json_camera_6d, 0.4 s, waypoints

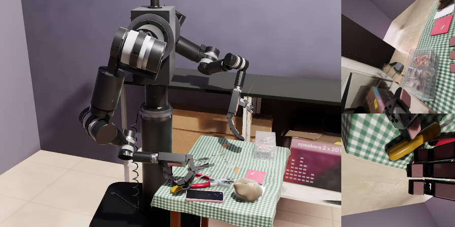R 54 341 1752, 54 64 54, 62 12 -77, 21, tips -22 92 160, -31 126 154, -40 131 117, -38 150 92. L 463 24 2129, 41 65 64, 2 -70 71, 117, tips -34 -91 164, 54 -218 212, 50 -245 187, 46 -261 153. Base. Camera 945, 0 -94 -34
{"right": {"position": [0.054, 0.341, 1.752], "rotation": [0.563, -0.756, 0.333, 0.622, 0.123, -0.774], "gripper": 0.021, "thumb": [-0.022, 0.092, 0.160], "index": [-0.031, 0.126, 0.154], "middle": [-0.040, 0.131, 0.117], "ring": [-0.038, 0.150, 0.092]}, "left": {"position": [0.463, 0.024, 2.129], "rotation": [-0.914, 0.278, 0.296, 0.016, -0.705, 0.709], "gripper": 0.117, "thumb": [-0.034, -0.091, 0.164], "index": [0.054, -0.218, 0.212], "middle": [0.050, -0.245, 0.187], "ring": [0.046, -0.261, 0.153]}, "base": [0.000, 0.000, 0.000]}

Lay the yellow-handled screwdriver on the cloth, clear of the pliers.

{"right": {"position": [0.056, 0.338, 1.751], "rotation": [0.553, -0.760, 0.342, 0.628, 0.110, -0.771], "gripper": 0.020, "thumb": [-0.022, 0.092, 0.160], "index": [-0.031, 0.126, 0.154], "middle": [-0.040, 0.131, 0.117], "ring": [-0.038, 0.150, 0.092]}, "left": {"position": [0.463, 0.024, 2.130], "rotation": [-0.914, 0.278, 0.296, 0.016, -0.704, 0.710], "gripper": 0.117, "thumb": [-0.034, -0.091, 0.164], "index": [0.054, -0.218, 0.212], "middle": [0.051, -0.245, 0.187], "ring": [0.047, -0.262, 0.153]}, "base": [0.000, 0.000, 0.000]}
